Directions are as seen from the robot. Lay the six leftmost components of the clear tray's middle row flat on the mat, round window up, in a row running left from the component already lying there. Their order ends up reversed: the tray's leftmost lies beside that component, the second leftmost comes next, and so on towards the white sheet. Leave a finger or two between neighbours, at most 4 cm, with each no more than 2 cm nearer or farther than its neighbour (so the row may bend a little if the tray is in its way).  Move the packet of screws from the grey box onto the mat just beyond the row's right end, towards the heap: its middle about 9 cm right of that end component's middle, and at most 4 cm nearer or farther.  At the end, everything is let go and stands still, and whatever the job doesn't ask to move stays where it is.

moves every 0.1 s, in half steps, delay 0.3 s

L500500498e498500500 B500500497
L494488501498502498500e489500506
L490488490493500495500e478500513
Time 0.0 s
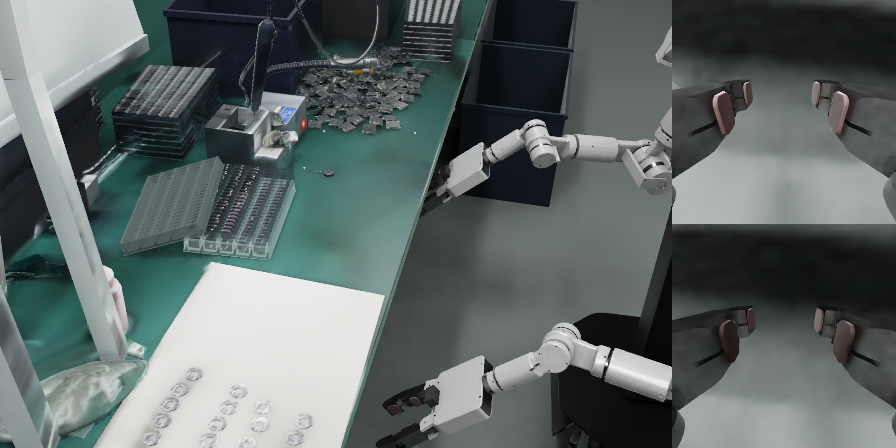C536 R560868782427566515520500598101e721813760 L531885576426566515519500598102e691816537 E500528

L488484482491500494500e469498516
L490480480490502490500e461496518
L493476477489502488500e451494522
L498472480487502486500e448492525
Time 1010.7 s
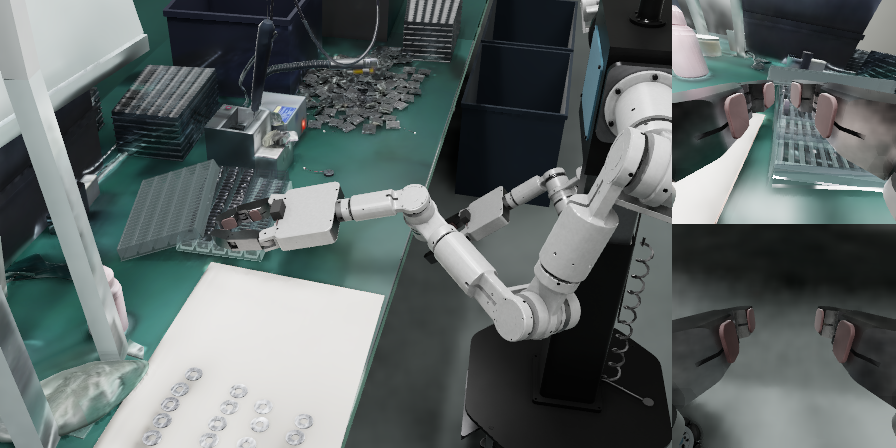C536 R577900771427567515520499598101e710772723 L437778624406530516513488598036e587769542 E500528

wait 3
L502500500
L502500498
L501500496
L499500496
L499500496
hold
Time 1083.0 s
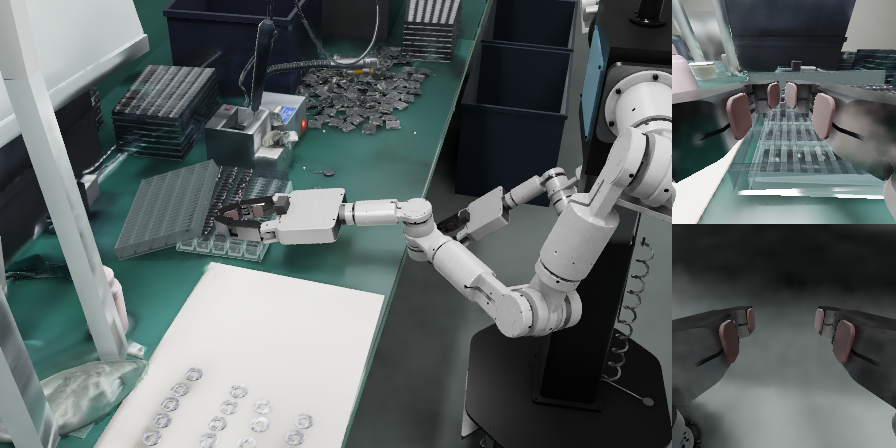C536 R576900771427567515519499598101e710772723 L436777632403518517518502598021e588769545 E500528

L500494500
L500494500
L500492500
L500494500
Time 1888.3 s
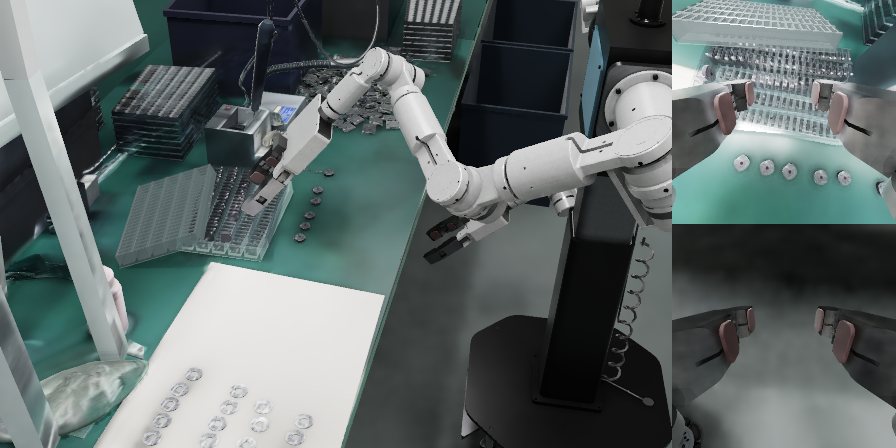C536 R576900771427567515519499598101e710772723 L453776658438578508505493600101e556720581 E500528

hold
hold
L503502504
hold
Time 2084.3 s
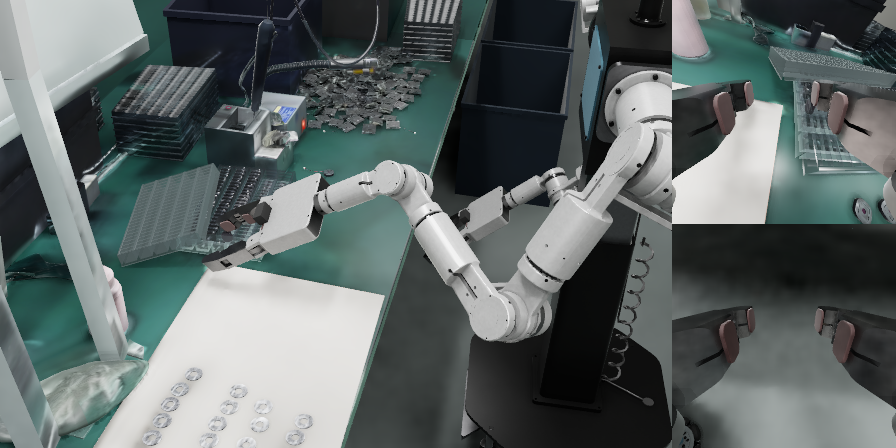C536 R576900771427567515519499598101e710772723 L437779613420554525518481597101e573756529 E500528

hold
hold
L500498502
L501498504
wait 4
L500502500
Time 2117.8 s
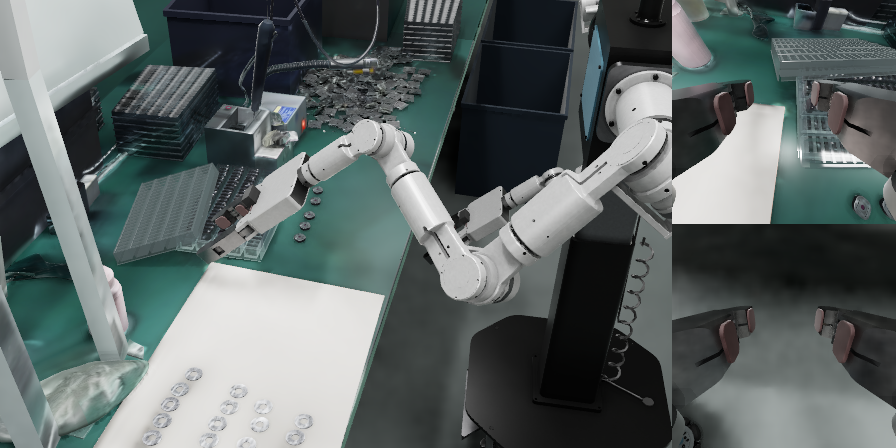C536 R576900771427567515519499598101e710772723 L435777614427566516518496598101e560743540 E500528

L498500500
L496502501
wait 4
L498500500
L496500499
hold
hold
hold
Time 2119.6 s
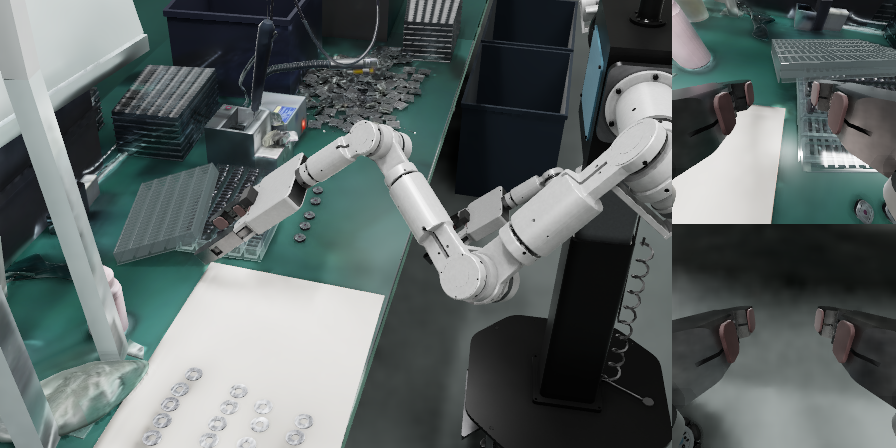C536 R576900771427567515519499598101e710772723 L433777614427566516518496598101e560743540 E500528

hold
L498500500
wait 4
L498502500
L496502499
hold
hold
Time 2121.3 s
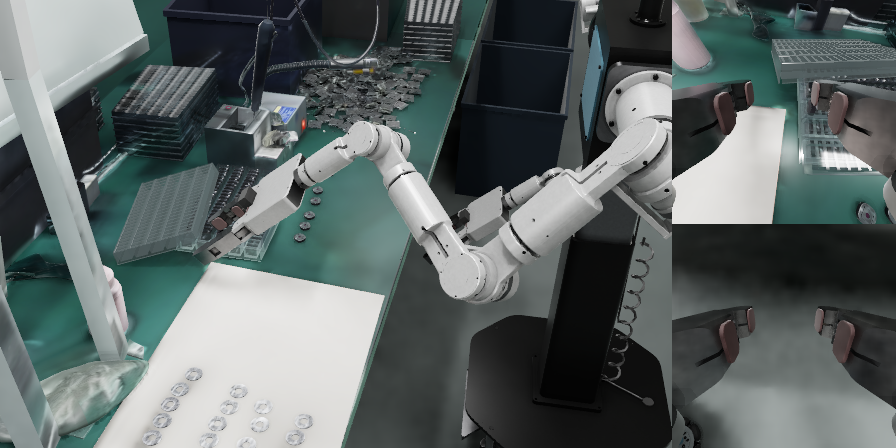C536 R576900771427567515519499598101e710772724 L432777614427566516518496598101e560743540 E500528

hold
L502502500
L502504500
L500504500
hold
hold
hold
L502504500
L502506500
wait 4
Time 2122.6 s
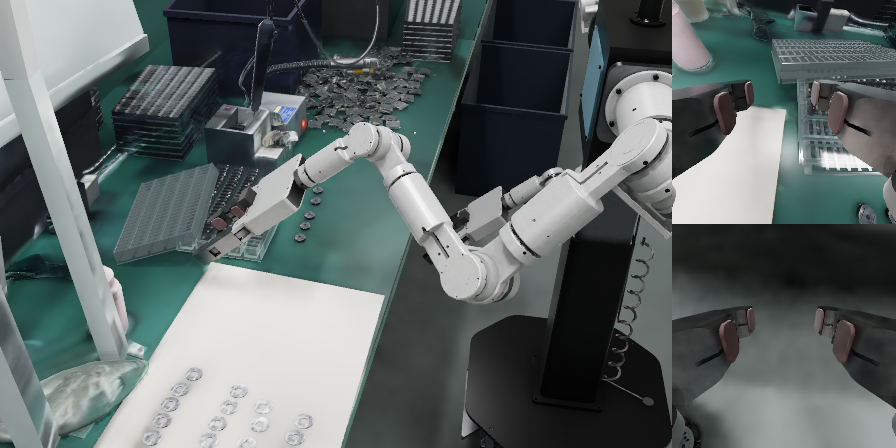C536 R576900770427567515519499598101e710772724 L432777614427566516518496598101e560743540 E500528

L500504500
L500506500
L502506500
L502504500
L500504500
hold
L502504498
L502504498
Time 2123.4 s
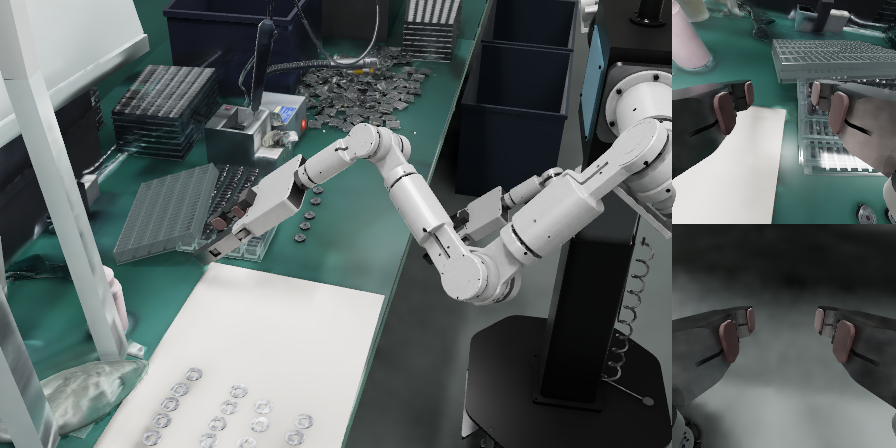C536 R575900770427567515519499598101e710772724 L432778614426566516518495598101e561743540 E500528

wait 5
L502502502
L505502503
L504502501
L504502499
L504504499
L502504500
hold
hold
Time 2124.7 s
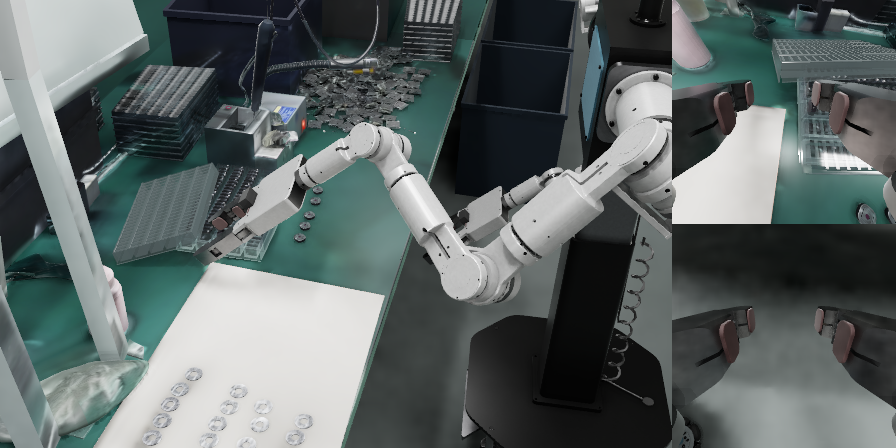C536 R576900770427567515519499598101e710772724 L433778614426566516518496598101e561743540 E500528

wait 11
L502504500
L500504500
L498504500
L498504500
hold
L502504500
L502504500
hold
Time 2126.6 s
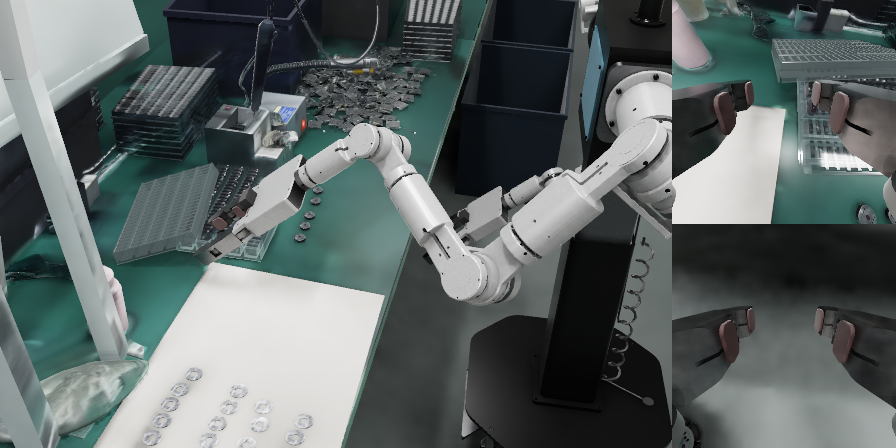C536 R575900770427567515519499598101e710772724 L433778615426566516518496598101e560743540 E500528

hold
hold
hold
L500504500
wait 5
L502504500
L502504500
L509514504
hold
hold
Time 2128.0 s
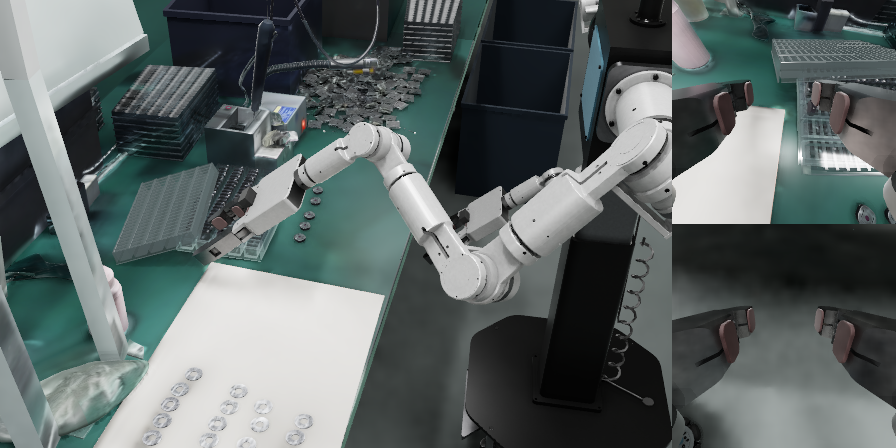C536 R576900770427567515519499598101e710772724 L432778615426566516518496598101e560743540 E500528

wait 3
L502504500
L504504499
L506502499
L504502499
L502504500
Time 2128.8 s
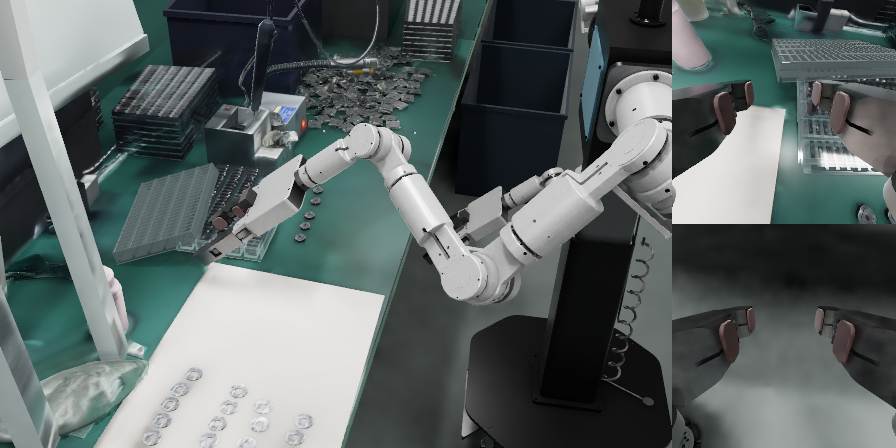C536 R576900770427567515519499598101e710772724 L433778615426566516518495598101e561743540 E500528

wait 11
L502504502
hold
L500504500
L498504498
L496504501
L496504501
L498504500
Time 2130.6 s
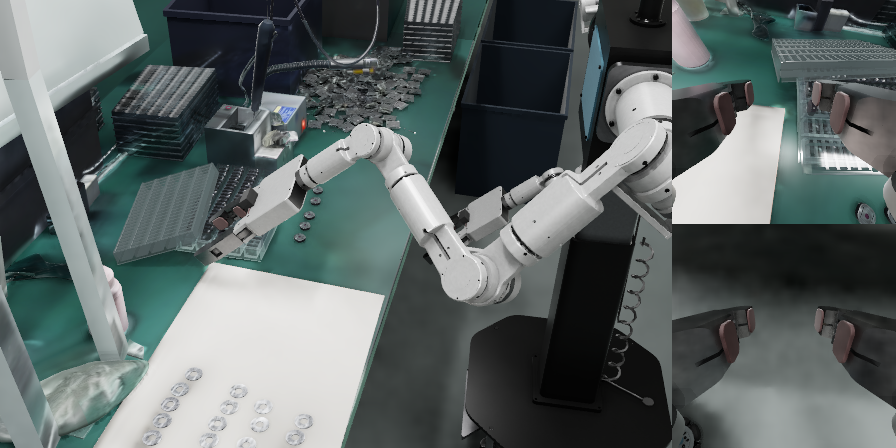C536 R576900770427567515519499598101e710772724 L433778615426566516518495598101e561743540 E500528

L500500500500500500500 B500500500
L500500500
L501510504
hold
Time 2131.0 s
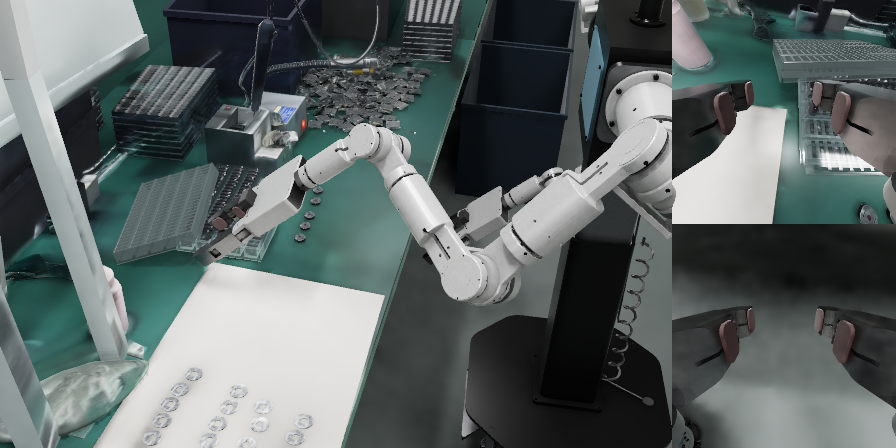C536 R576900770427567515519499598101e710772724 L432777613426566516517496598100e561743540 E500528

hold
hold
hold
L500492500
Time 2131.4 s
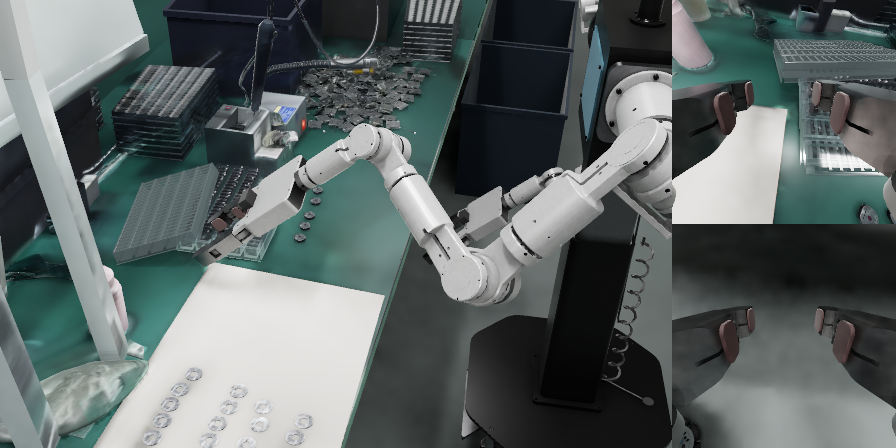C536 R576900770427567515519499598101e710772724 L433778614426566516517495598101e560743539 E500528

L500486500
L498482500
L500484498
L500484500
L502484502
L500490500
hold
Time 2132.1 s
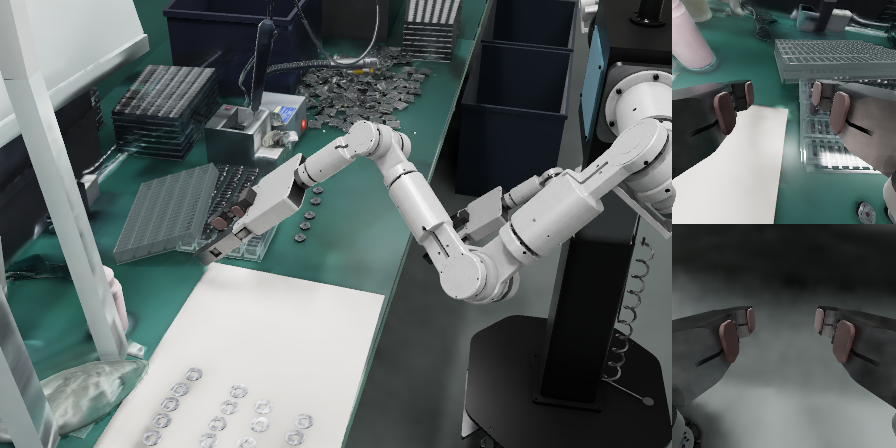C536 R576900770427567515519499598101e710772724 L433776613427566515517496598101e560742540 E500528

hold
hold
L504500501
L509502502498502502500
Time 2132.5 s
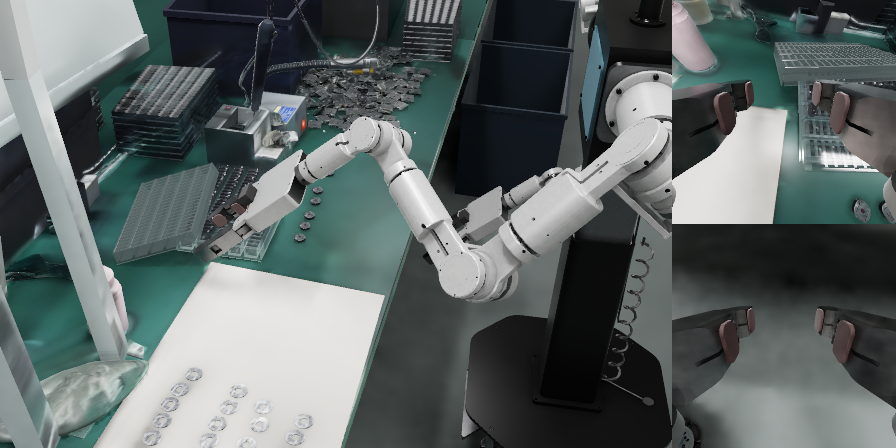C536 R576900770427567515519499598101e710772724 L433775613427566516517496598101e560742540 E500528

L509502504
L509502502
L509502502
L507502503498500502500
L504502501
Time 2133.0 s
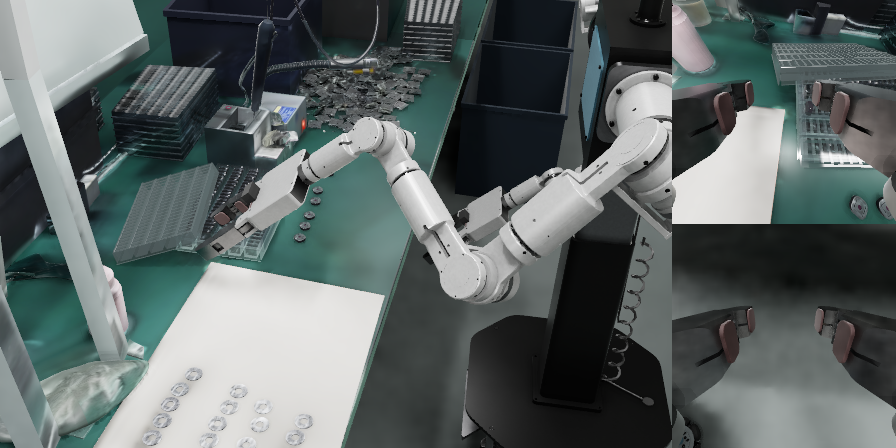C536 R576900770427567515519499598101e710772724 L435774615426565516518496598101e560743540 E500528

L506502499
L506500499
L504500499
L504500499
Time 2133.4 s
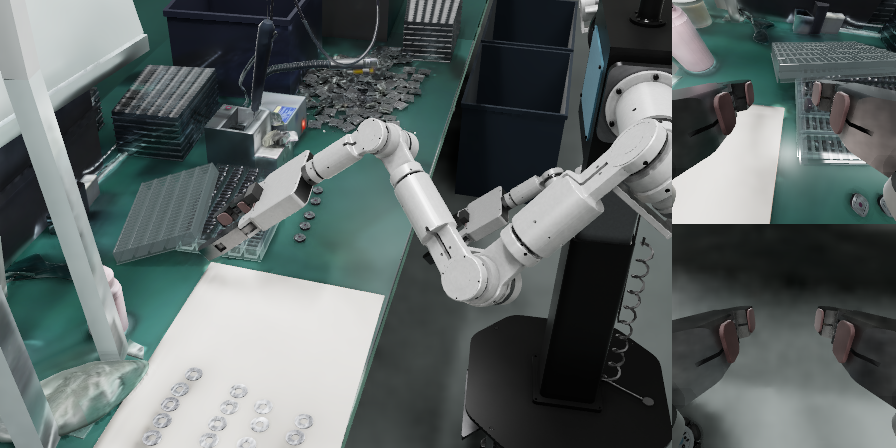C536 R576900770427567515519499598101e710772724 L436774615426565516519497598101e561744539 E500528

L506500499
L506502499
L504504499
L502504500
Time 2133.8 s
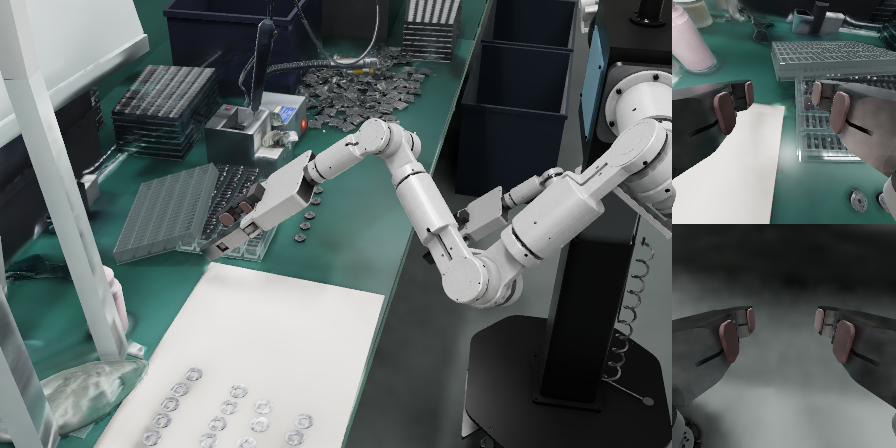C536 R576900770427567515519499598101e710772724 L437774614426565516519497598101e561744539 E500528

L502504500
L502504500
hold
hold
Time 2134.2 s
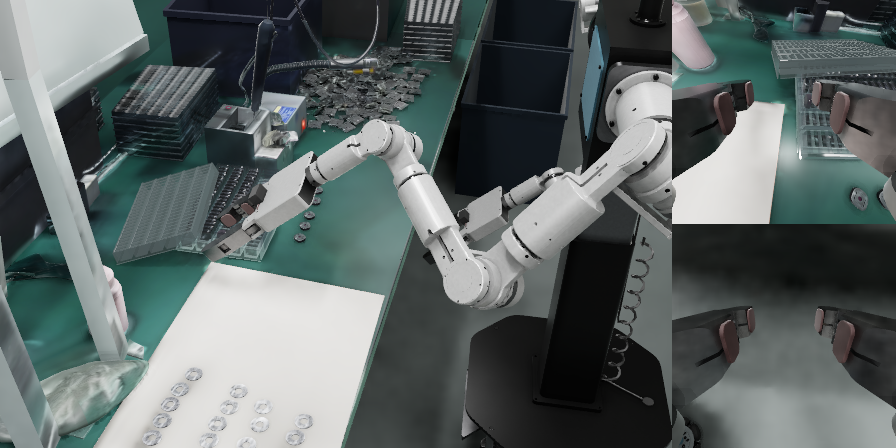C536 R576900770427567515519499598101e710772724 L438775614426565516519497598101e562745539 E500528

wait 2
L500502500
L500504498
L500506498
L498506498
L498506500
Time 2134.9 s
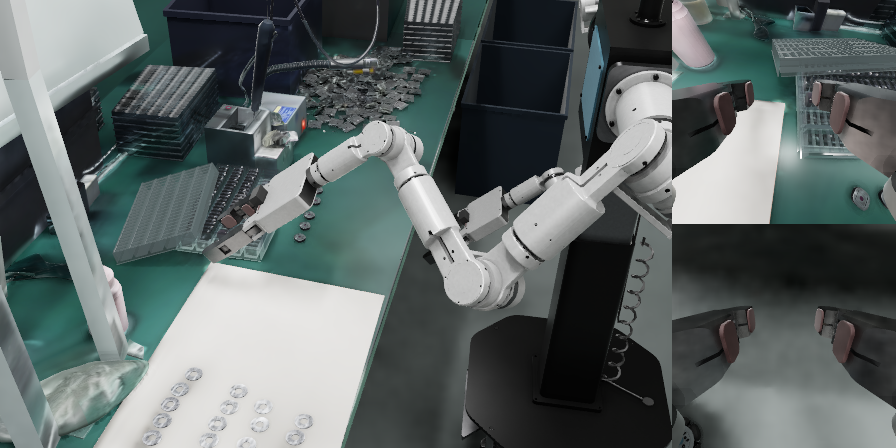C536 R576900770427567515519499598101e710772724 L438776614426565516518498598101e562745538 E500528

L500504500
L500504500
L500506500
L500504500
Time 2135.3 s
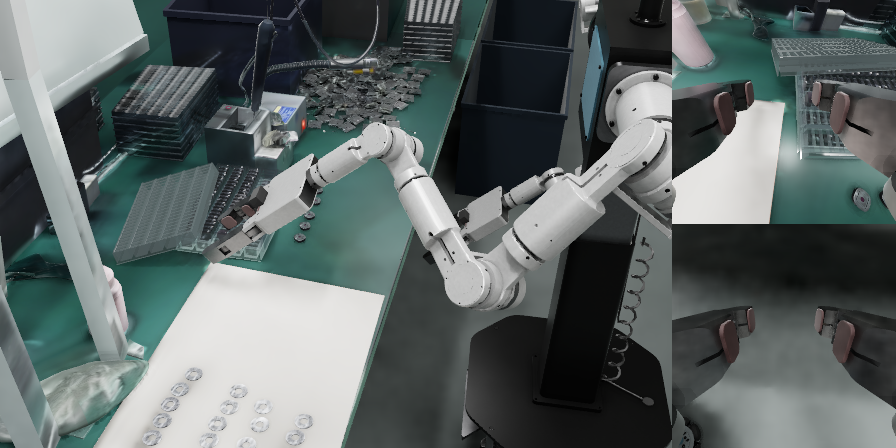C536 R576900770427567515519499598101e710772724 L438777614425565516519497598101e562745538 E500528

hold
hold
hold
hold
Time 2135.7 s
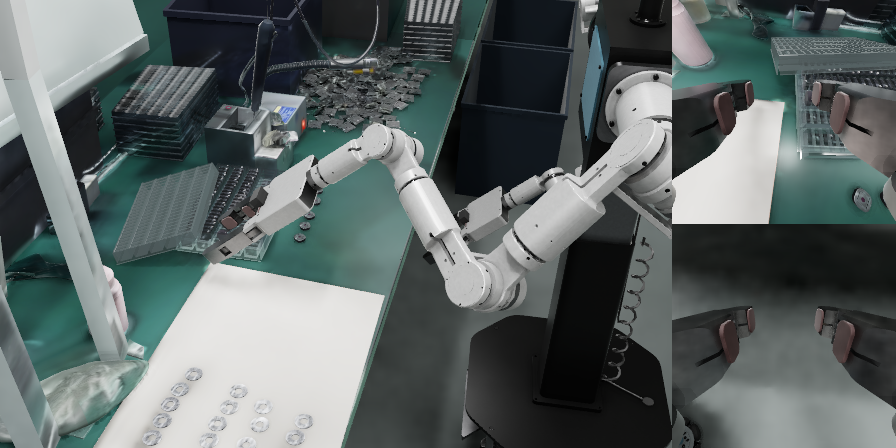C536 R576900770427567515519499598101e710772724 L438777614425565516519497598101e562746538 E500528

L498502500
L496504501
hold
hold
L498502500
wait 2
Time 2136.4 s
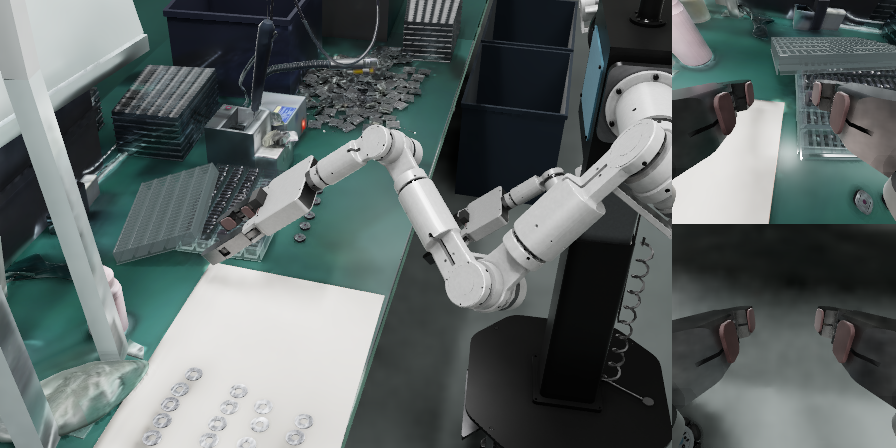C536 R576900770427567515519499598101e710772724 L437778614425565516519497598101e562746538 E500528

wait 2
L498502498
L496502501
hold
L498500500
hold
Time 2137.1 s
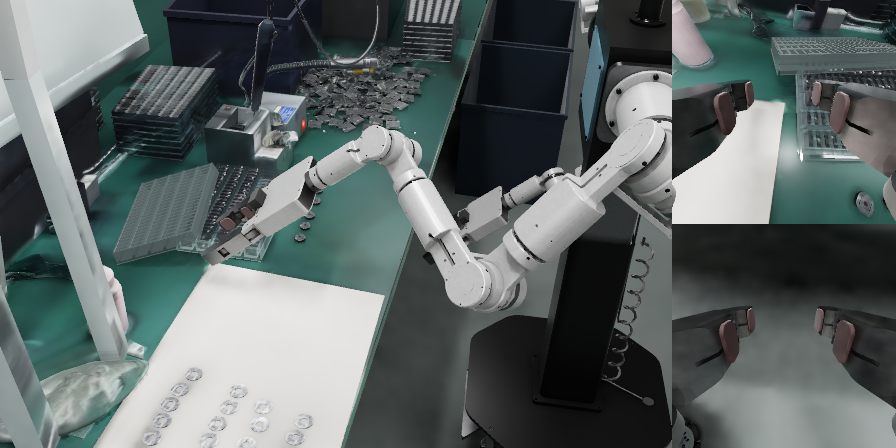C536 R576900770427567515519499598101e710772724 L437778614425565516519497598101e562746538 E500528

hold
hold
hold
L498500500
hold
L498500500
L496500501
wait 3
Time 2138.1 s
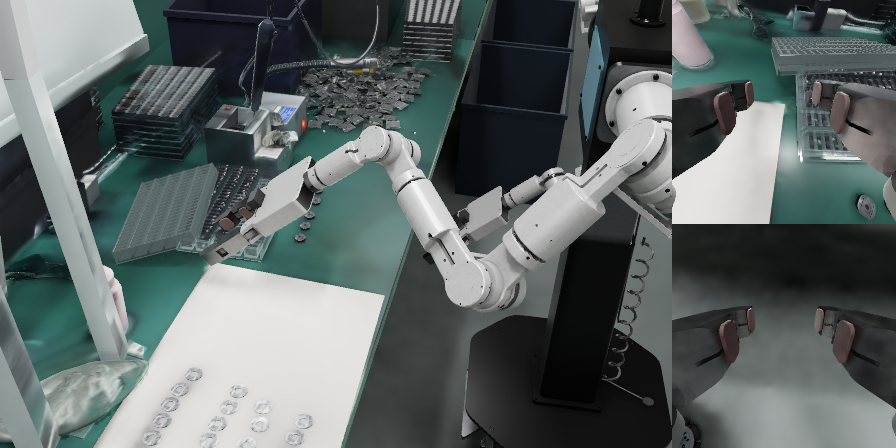C536 R576900770427567515519499598101e710772724 L436778615425564516519497598101e562745538 E500528

hold
hold
L500500498
L500498498
L498498500
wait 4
L500496500
L500494500
L498496500
hold
hold
hold
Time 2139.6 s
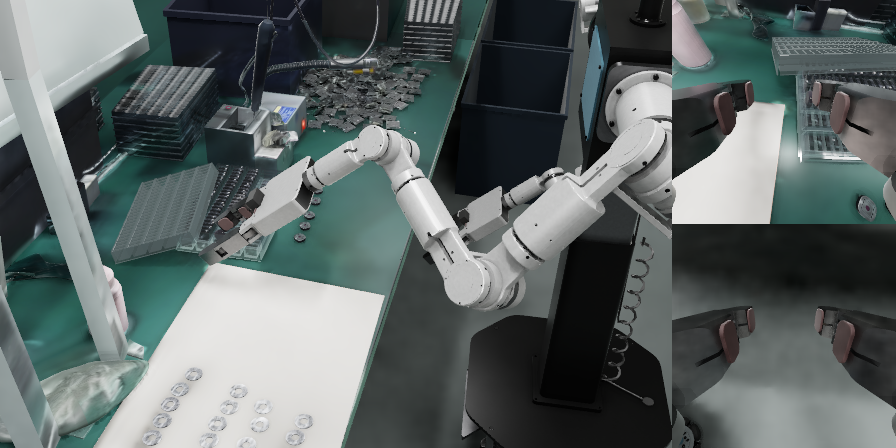C536 R576900770427567515519499598101e710772724 L436778615425565516519497598101e562745539 E500528

hold
hold
L498496502
L498496500
L498496500
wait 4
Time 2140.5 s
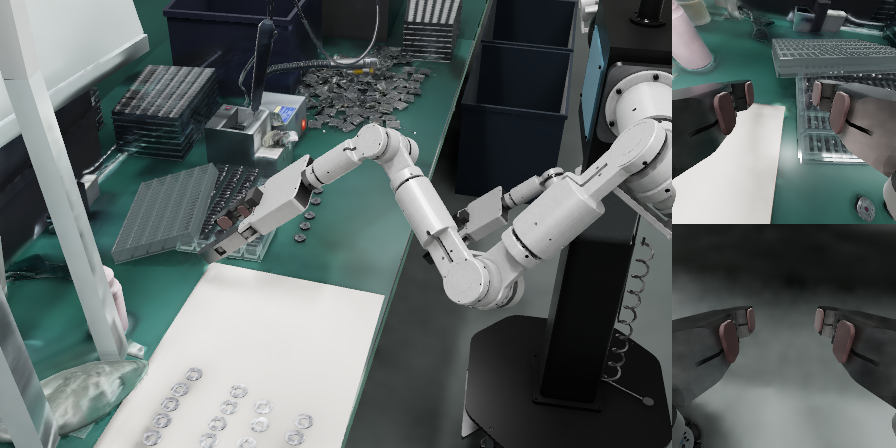C536 R576900770427567515519499598101e710772724 L435777615425564516519497598101e561744539 E500528

hold
L500498502
L498498500
hold
L500498500
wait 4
L496496499499500496500
L491492498498500492500
L492492500
L494498501
L494502501
L496502501
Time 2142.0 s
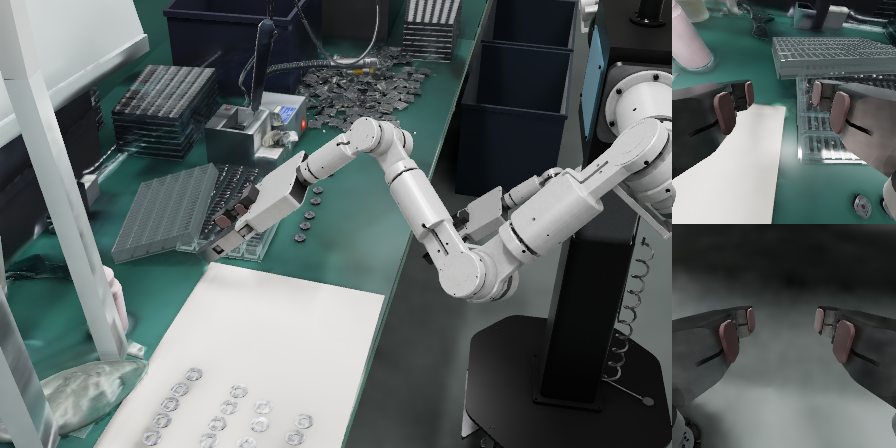C536 R576900770427567515519499598101e710772724 L433775614427567515518497598101e559741540 E500528

L498504500
L498504500
L498504500
L498506500
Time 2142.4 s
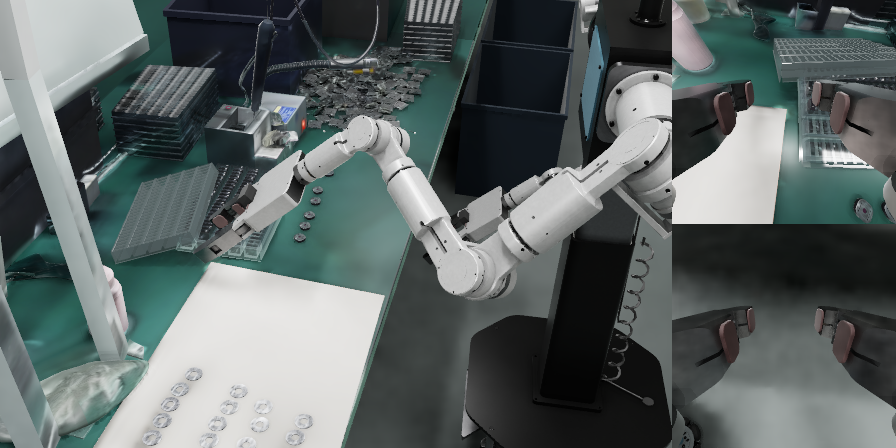C536 R576900770427567515519499598101e710772724 L433776614428567515518497598101e559741541 E500528

L500506500
L500504500
L500504500
L500506500
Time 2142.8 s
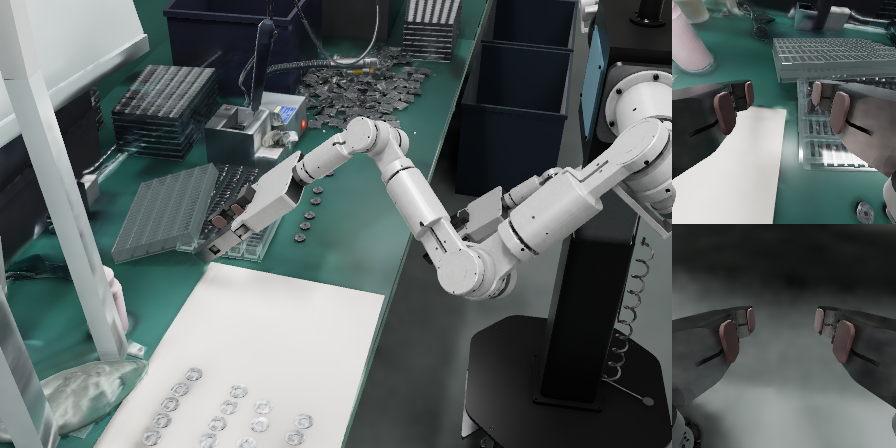C536 R576900770427567515519499598101e710772724 L433777614428567515518497598101e559741541 E500528

L500506500
hold
hold
hold
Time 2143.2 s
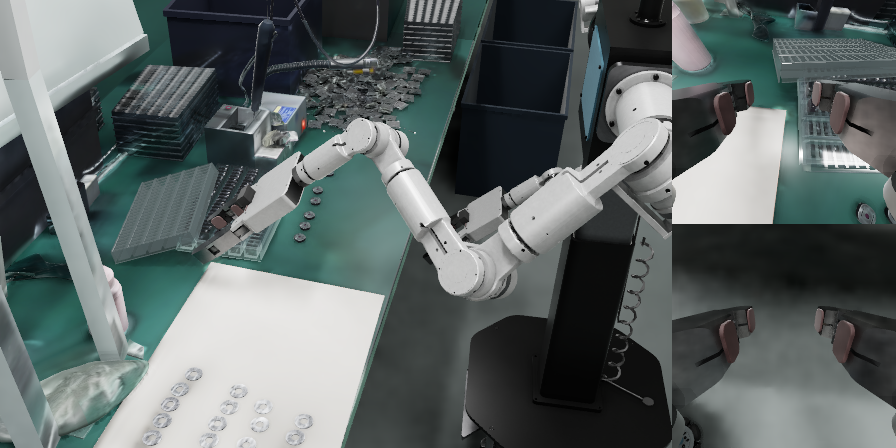C536 R576900770427567515519499598101e710772724 L432777615427567516518497598101e559741541 E500528

hold
L500502500
L500504500
L500504502
L502502500
hold
L502502498
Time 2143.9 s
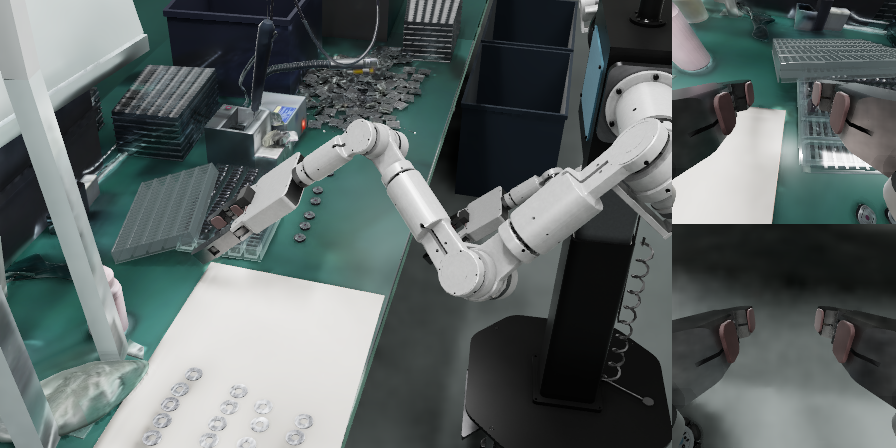C536 R576900770427567515519499598101e710772724 L432777615427567516518497598101e559741541 E500528

L504502499
hold
hold
hold
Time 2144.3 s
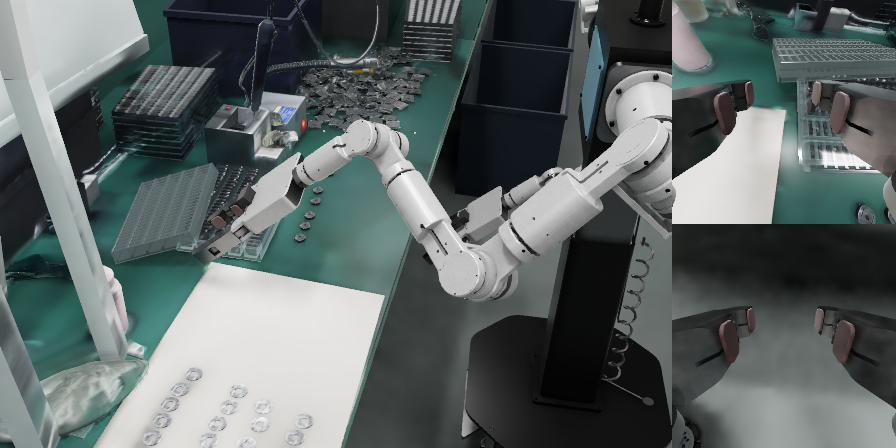C536 R576900770427567515519499598101e710772724 L432777615427566516518496598101e559742541 E500528

hold
hold
L502500500
hold
L502500500
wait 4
L502498500
L504498499
hold
L502498500
hold
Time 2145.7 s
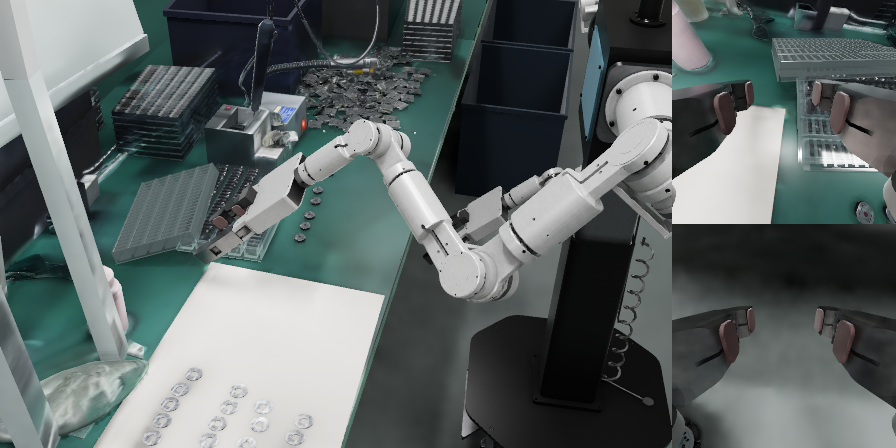C536 R576900770427567515519499598101e710772724 L433777615427567516518496598101e560742540 E500528

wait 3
L502498500
hold
L502498500
L502496500
L502498500
hold
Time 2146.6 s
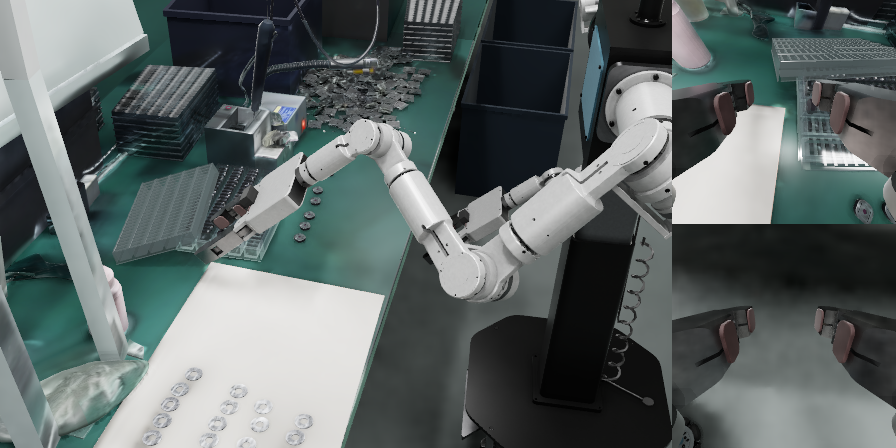C536 R576900770427567515519499598101e710772724 L434777615427567516518497598101e560742540 E500528

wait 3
L502498502
hold
L502498500
hold
hold
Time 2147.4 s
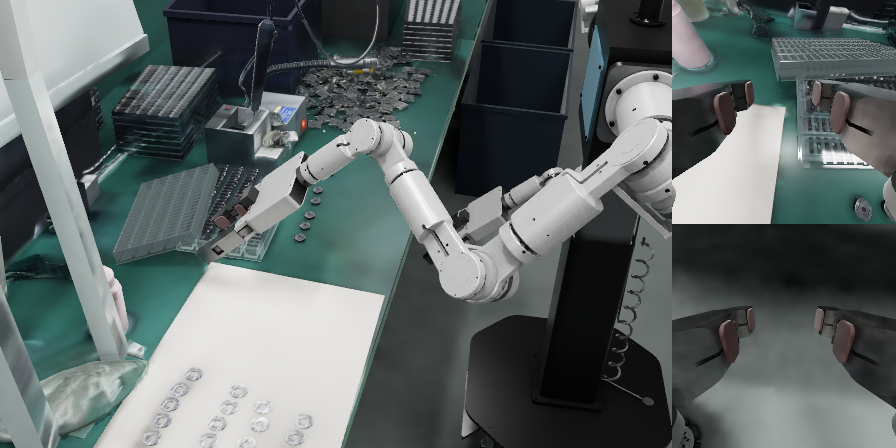C536 R576900770427567515519499598101e710772724 L434777615427567516518497598101e560742540 E500528

hold
hold
hold
L500498500
L500496500
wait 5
L502498500
L504498499
L502498500
L502498500
hold
hold
